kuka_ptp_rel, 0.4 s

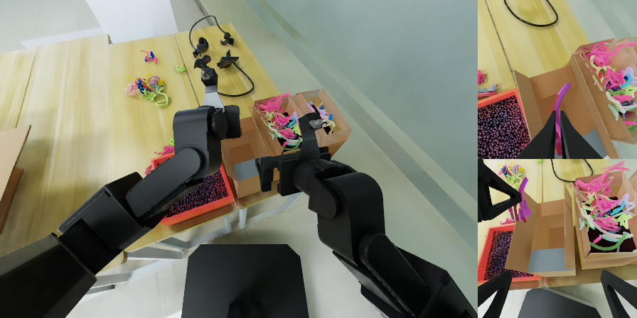R joints -2 16 44 -136 -2 -37 75, 415 -62 274, 70 34 -63, 29 -94 -18, 100. L joints 25 -15 -51 117 14 57 -78, 528 54 266, 67 -23 -71, -8 -97 24, 5. Torso joints 25. Base. Camera 219 26 623, 49 0 -87, 0 -100 0

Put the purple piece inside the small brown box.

R: GRIP(99.6)
L: PTP_REL {A1 1.32, A2 3.18, A3 -3.90, A4 -7.57, A5 5.34, A6 -0.19, A7 3.95}
L: GRIP(1.9)
SET_base({forward 0.0, left 0.0, turn_left -0.04})
